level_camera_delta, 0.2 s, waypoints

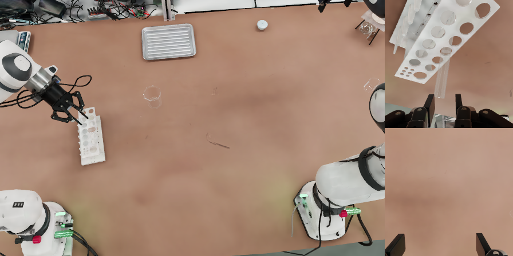R 458 771 753, 0 100 -3, 97 1 25, 88. L -421 1035 474, 56 73 -39, 63 -7 77, 28. Camera 1223, -1 92 39, 100 1 0

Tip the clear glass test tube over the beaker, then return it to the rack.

L503525494514499504523
